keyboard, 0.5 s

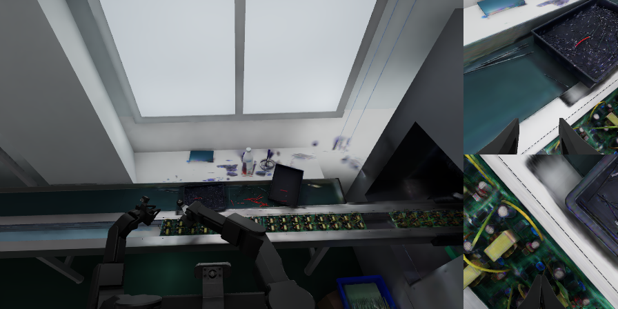R -240 1129 602, -29 95 13, 64 10 76, 0. L -401 1042 629, 47 52 71, 83 0 -55, 33. Camera 1141, -1 72 70, 100 2 0

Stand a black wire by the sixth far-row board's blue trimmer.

R> f1 x1
